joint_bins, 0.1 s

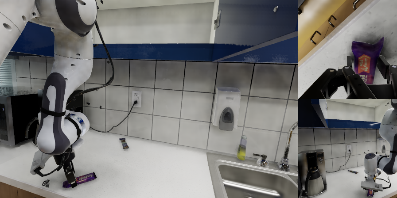R joints -14 28 20 -145 -91 162 132, 389 93 16, 16 -14 -98, 65 76 0, 46. Camera -79 -361 498, 95 26 -16, 28 -96 6

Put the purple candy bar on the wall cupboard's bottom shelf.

128 128 128 128 128 128 128 15
